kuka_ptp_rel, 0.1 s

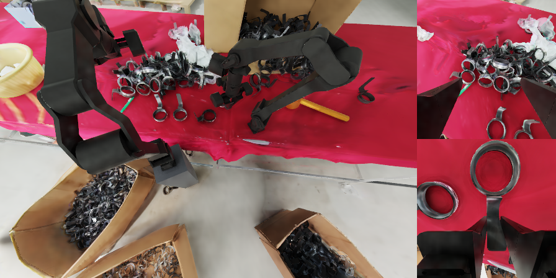R joints 34 69 43 -65 0 33, 136 -139 65, -2 -2 -100, 2 -100 2, 17. L joints 0 71 73 -44 1 1, 354 229 270, 75 -1 -66, -1 -100 0, 86. Camera -187 109 546, 37 -16 -92, -39 -92 0

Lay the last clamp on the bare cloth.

R: PTP_REL {A1 -0.06, A2 0.25, A3 -0.75, A4 1.08, A5 -0.03, A6 0.18}
R: GRIP(0.0)
